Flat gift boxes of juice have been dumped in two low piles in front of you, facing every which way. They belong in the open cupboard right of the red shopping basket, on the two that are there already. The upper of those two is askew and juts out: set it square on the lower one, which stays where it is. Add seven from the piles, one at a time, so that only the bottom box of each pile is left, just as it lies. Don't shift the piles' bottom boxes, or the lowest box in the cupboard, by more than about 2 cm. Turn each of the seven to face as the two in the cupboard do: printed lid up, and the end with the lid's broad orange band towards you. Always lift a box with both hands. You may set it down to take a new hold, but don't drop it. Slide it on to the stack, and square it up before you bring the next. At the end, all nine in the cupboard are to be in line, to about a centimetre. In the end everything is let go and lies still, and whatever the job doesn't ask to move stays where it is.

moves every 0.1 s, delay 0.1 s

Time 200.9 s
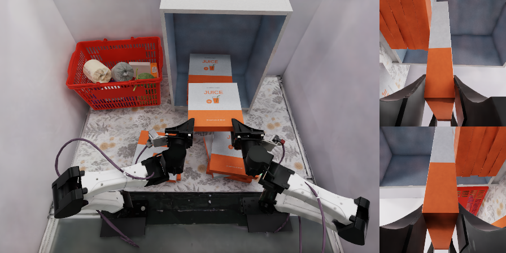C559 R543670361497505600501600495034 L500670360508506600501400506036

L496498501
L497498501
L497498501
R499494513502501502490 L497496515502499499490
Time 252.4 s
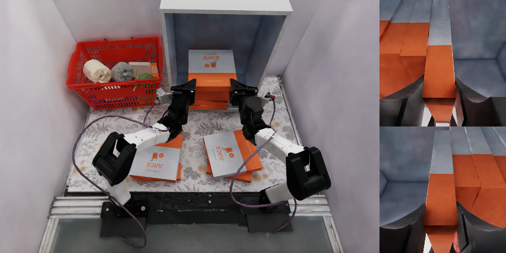C559 R546671413498500600500600500035 L502670411506499600500400499035

R501499500501500500540 L500499500500499500540
R501499500501500500540 L500499499500499500540
R501499500501500500540 L500499499500500500540
R500504501500500499515 L519506492498508502514
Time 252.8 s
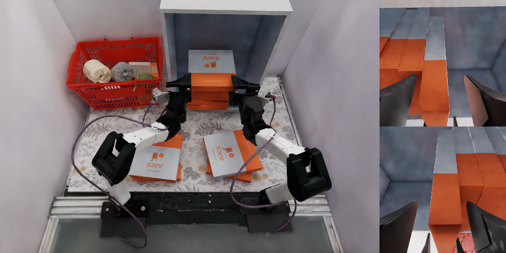C559 R546668412498497600498600503074 L494667414494496600498400496075

R499509503498500498510 L528510489497512503510
R499510503498500498507 L527511490496511503507
R499511503497500498500 L524511491496511503500
R499511503497500498500 L517510494497509503500
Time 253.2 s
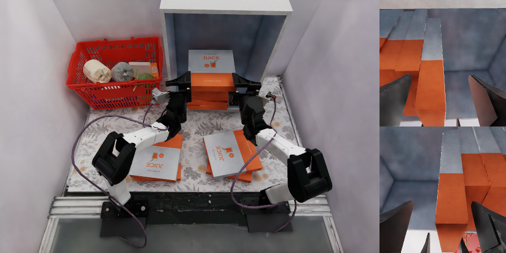C559 R546667412498497600497600503084 L498668412499496600498400496085

R499510503498500498500 L509508498497506502500
R500511500493500497500 L502504497494502500500
R501509497489500497500 L498502496490500499500
R501516486488500497500 L496505485491498499500
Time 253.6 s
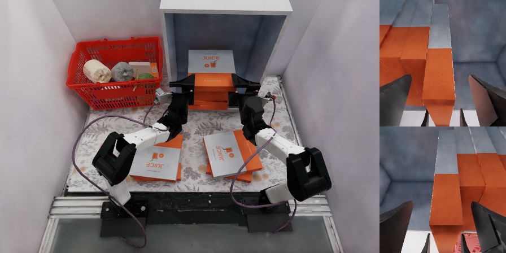C559 R546671412498502600499600498084 L501672412504503600501400503085

R501515477491501497500 L496502476495498499500
R502509476495502499500 L496500476498498499500
R501510472496501499500 L493503476500497499500
R501511474496501499500 L490503480500495498500
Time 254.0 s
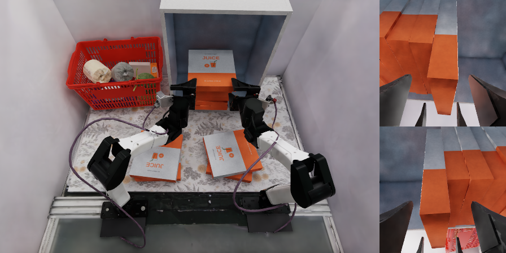C559 R547673408499507600501600493084 L503672406507507600500400507085

R502510475496501500500 L489500481501495498500
R501502479499500501500 L491493484503496497500
R501498484 L491490488503496497500
R501498488500500501500 L491492492503496498500
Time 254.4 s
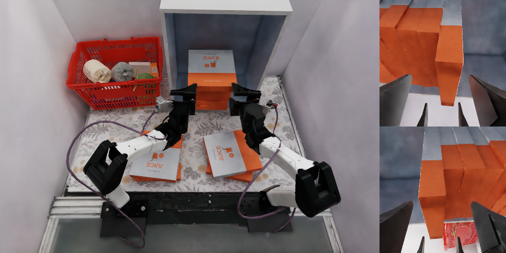C559 R547673402499507600502600493084 L503673400507508599501400508085

R500498489 L492492494503496498500
R499498489500499501500 L492494494502496498500
R499498488 L492493493502496499500
R499498488500499501500 L492493493502497499500
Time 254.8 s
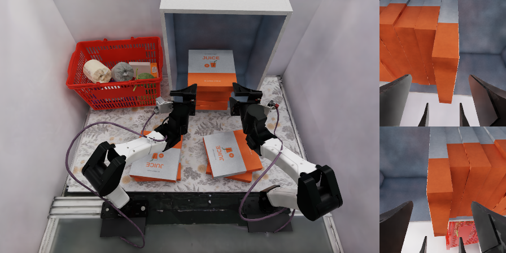C559 R547671401499505600501600495084 L503672399507507600500400507085

R499501490 L492495494502497499500
R499504492 L491499496501496500500
R499506493 L491501498501496500500
R499506494 L492501498501496500500
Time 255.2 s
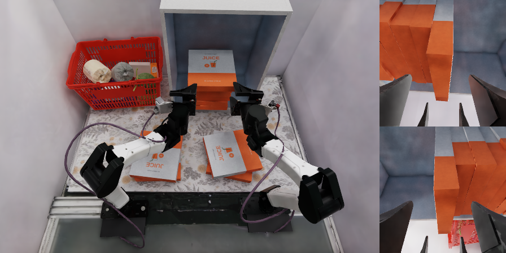C559 R547669400498504600500600496084 L503670398507506600499400506085

R499507494 L492501498501496500500
R500505495 L493499499501497500500
R500503496 L495495499502498499500
R500501498 L497494500
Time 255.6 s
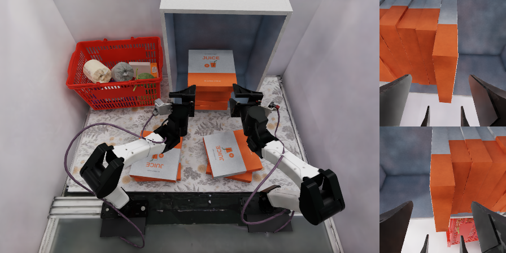C559 R547670399498505600501600495084 L502671397505507600500400507085

L498496500
hold
hold
L501502501
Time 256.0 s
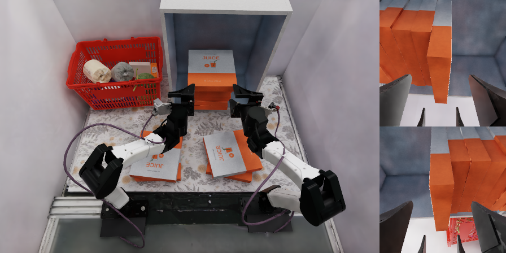C559 R547670398498506600500600494084 L501670397504505600498400505085

L501502501
L501502500
L501502501
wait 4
R500500501501500500460 L501502500499500500460
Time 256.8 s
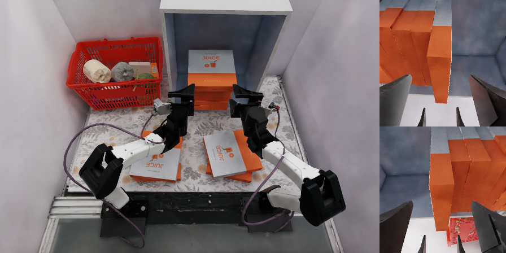C559 R547670398498506600500600494084 L501670397504505600499400505085

R500500501501500500460 L500501500499500500460
R500500500501500500460 L500502500499500500460
R500498501501500500470 L500501500499500500470
R500498501501500500474 L500502500499500500474
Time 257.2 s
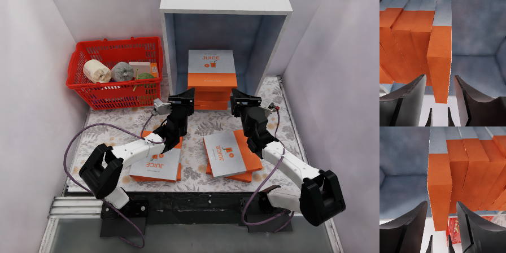C559 R547671398498506600500600494029 L501670397504505600499400505029

R500498501501500500487 L500501500500500500487
hold
hold
hold
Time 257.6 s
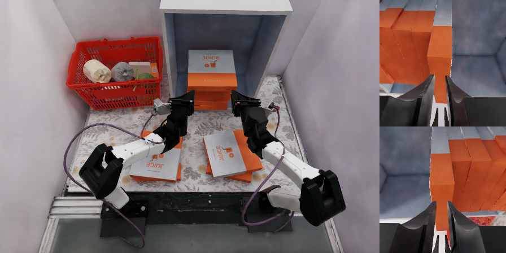C559 R547670398498505600500600495016 L501670397504505600499400505017

hold
R499495513502499501500 L502496513502501499500
R498489525505498502500 L504492526504502497500
R497488532505498501500 L504493534504502498500
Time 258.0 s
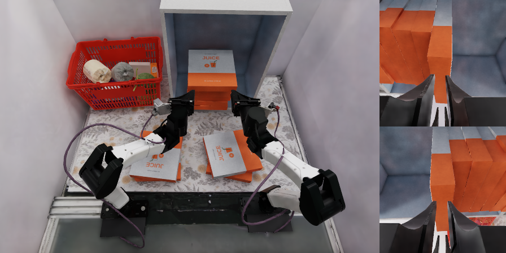C559 R546672400498506600500600494016 L501670398504505600499400505017

R497481533506498501500 L502492538503502499500
R496476520506498501500 L502489525503502499500
R496478518506498501500 L501492522502502501500
R497480516505498501500 L501496520
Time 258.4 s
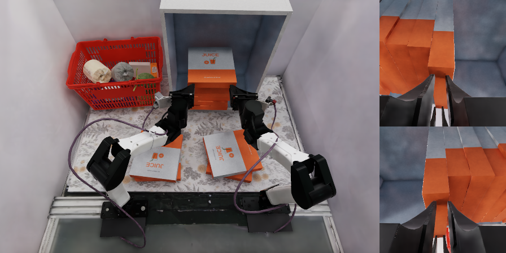C559 R546672408498504600500600496016 L501670407504504600498400504017

R497481518504498501500 L501499522500502503500
R497483515504498500500 L501501519499501503500
R497488511502499500500 L500503516499501503500
R498492509 L500504513
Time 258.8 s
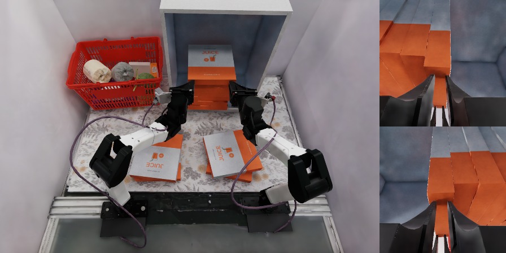C559 R546671412498503600499600497016 L501669411505503600498400503017

R498495509500500499500 L499505513499500502500
R499497509499500499500 L498505513
R499499509498500499500 L498506513498499501500
R499501509497500499500 L497506513
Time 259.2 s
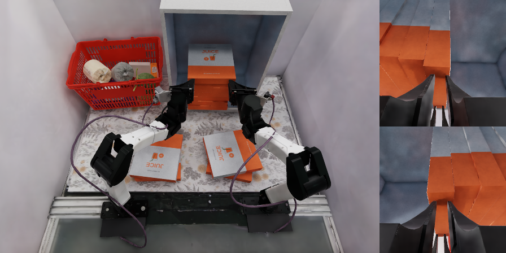C559 R545671413498503600499600497016 L501669413506503600498400503017

R499502508497500499500 L498506511
R499501506 L498506510
R500501505 L498506509
R500501505 L498505508
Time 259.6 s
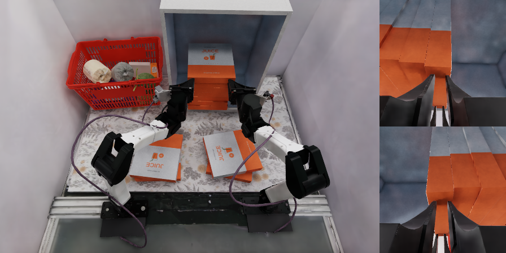C559 R545671414498503600499600497016 L501670413505504600498400504017

R501500505 L498504508
R500500505 L498504508
R500500504 L498505507
R500500502 L499504504
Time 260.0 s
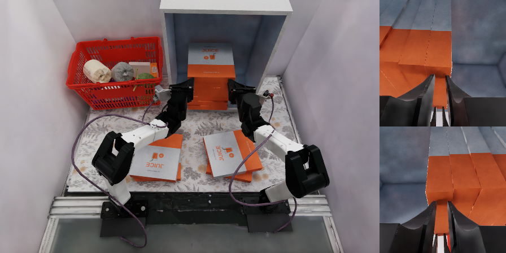C559 R545671415498505600500600495016 L500670415505504600498400504017

L499504502
L500504501
R500497500 L500504501
R500496500 L500504501
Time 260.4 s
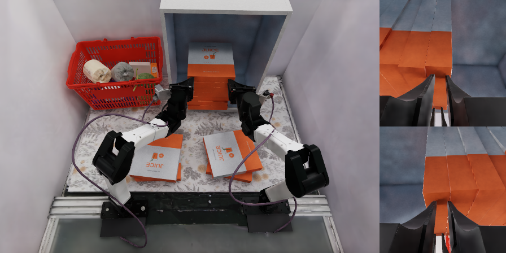C559 R545672415498507600501600494016 L500670415505504600498400504017

R500496500 L500503500
R500496500 L500503500
R500496499
R500496499 L500496499
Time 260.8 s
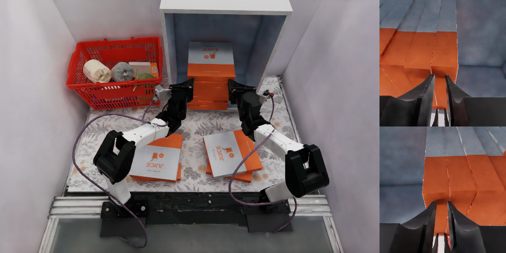C559 R545672415499507600501600493016 L500672416505506600499400506016

R500496500 L500496499
R500496500 L500496499
R499496500 L500496499
R500501488499501499500 L499495487501499500500
R501507477496502498500 L497495476500498500500
R496510472495498497500 L492497472499501500500
R490514468494494496500 L486498471498504499500
R483522469493490494500 L479500470498509498500
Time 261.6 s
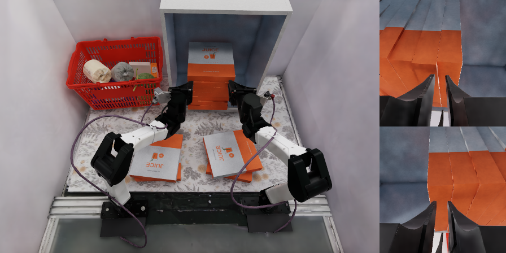C559 R545670411497506600500600494016 L498674411504509599501400509016

R477534469491487492500 L475503468498512497500
R475539469489486491500 L473508467497514497500
R473539467490485491500 L476509466497516498500
R474535467491484491500 L480509465497518499500
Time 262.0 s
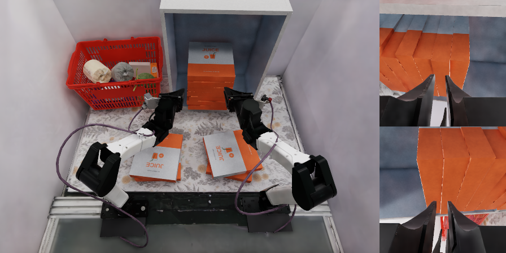C559 R538675404486511598506599489016 L488678404512514598503401514016

R474535466491484492500 L481512464497519500500
R474535465491483491500 L480513463497520501500
R473536464491483491500 L481515462497520502500
R473536464491483491500 L483515462497521502500
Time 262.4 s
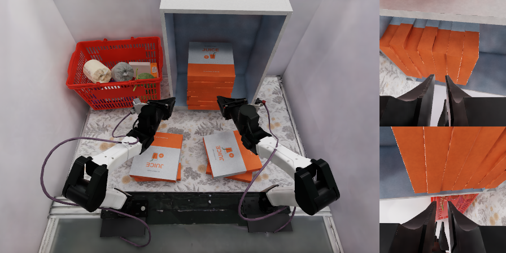C559 R531680397474517595512598486016 L479683396523520595505402519016

R474537464492483490500 L484516461497521502500
R474537464492483490500 L484517460497522502500
R475537464493483490500 L484518460497522502500
R475539464492483489500 L484518459497523503500
